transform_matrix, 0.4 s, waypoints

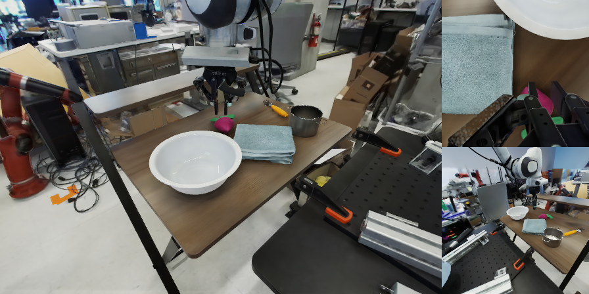R 634 109 109, 1 0 -100, 76 65 1, 21. Camera 205 456 380, 64 -50 -58, -64 -77 -3
matrix: -0.652 0.758 0.013 0.634 0.758 0.652 0.001 0.109 -0.008 0.011 -1.000 0.109; gripper: 0.021

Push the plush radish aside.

matrix: -0.618 0.786 0.001 0.647 0.786 0.618 -0.003 0.117 -0.003 -0.001 -1.000 0.099; gripper: 0.022
